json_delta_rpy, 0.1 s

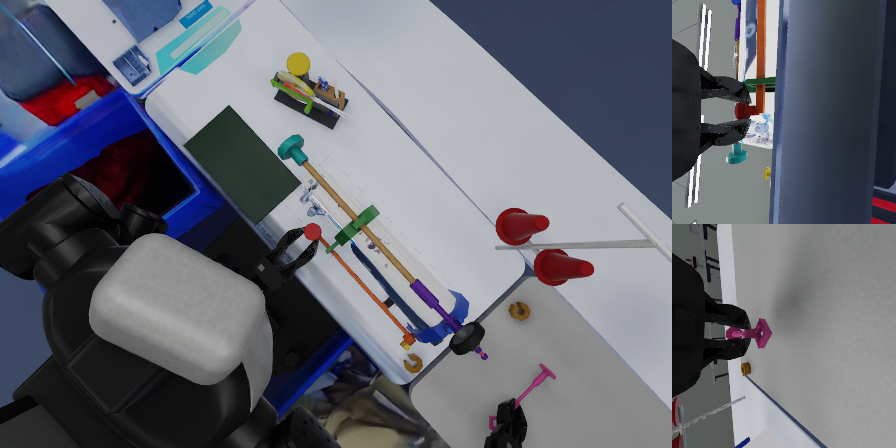R 310 -658 65, 69 3 -72, 5 99 9, 16. L 248 -4 113, 97 -3 25, 4 100 -4, 29. Camera 263 -78 1104, 5 5 -100, 71 -70 0

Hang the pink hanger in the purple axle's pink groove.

{"right": {"position": {"x": -0.1, "y": 7.2, "z": 3.9}, "rotation": {"roll": 3.4, "pitch": 3.4, "yaw": -3.2}, "grip": 0.00}, "left": {"position": {"x": -9.6, "y": -0.3, "z": -2.3}, "rotation": {"roll": 0.7, "pitch": -0.3, "yaw": -0.3}, "grip": 0.32}}
